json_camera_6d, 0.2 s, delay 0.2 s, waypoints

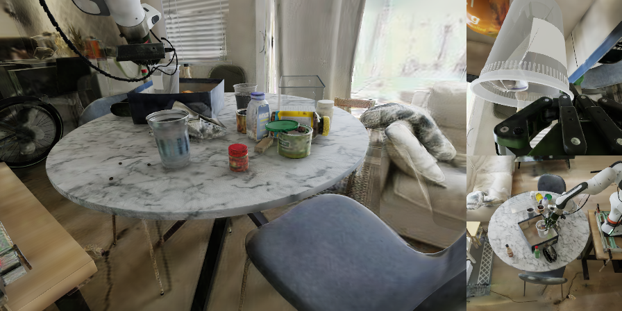R -308 -325 854, -6 34 94, -99 10 -10, 6. Camera 268, -5 -89 -45
{"arm": {"position": [-0.308, -0.325, 0.854], "rotation": [0.130, 0.935, -0.330, -0.990, 0.103, -0.097], "gripper": 0.006}}

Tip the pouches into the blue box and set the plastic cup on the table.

{"arm": {"position": [-0.309, -0.342, 0.842], "rotation": [0.118, 0.941, -0.317, -0.992, 0.097, -0.083], "gripper": 0.000}}
